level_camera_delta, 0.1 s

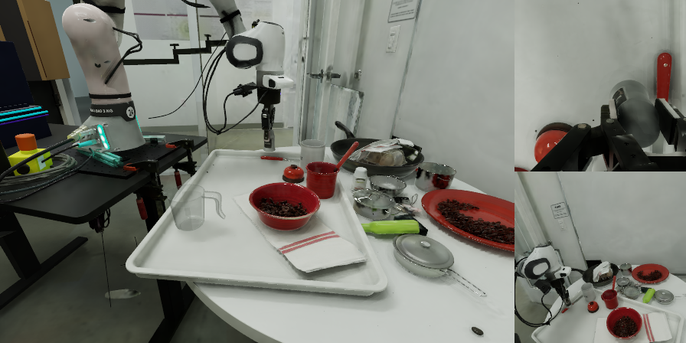R 38 248 864, -1 100 0, 23 0 97, 34. Camera 362, 0 41 91, 100 0 0

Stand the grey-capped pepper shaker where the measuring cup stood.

R431517442501497499466
